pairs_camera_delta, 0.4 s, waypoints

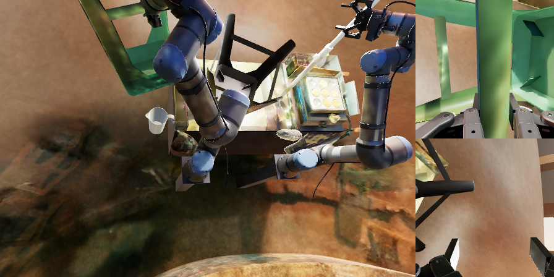R 536 -497 980, -76 -40 51, -9 -71 -70, 78. L -202 -420 778, -42 -26 87, 25 89 39, 30. Camera 2297, 21 -30 -93

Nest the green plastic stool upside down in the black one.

R: position x=+0 y=+0 z=+0 rotation rx=+0.0 ry=-0.1 rz=+0.0 grip=+1 | L: position x=+142 y=-72 z=-3 rotation rx=+5.4 ry=-1.0 rz=+3.6 grip=-29
